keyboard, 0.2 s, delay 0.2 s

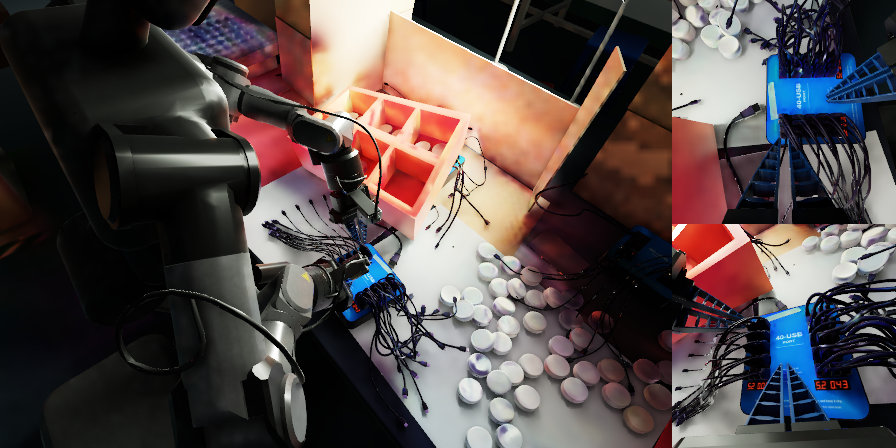R 30 830 472, 46 71 53, 49 30 -82, 5. L 63 807 579, 27 86 -44, -85 0 -52, 10. Camera 890, 0 79 61, 100 0 0

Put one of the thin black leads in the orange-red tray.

R> x1 L> s1
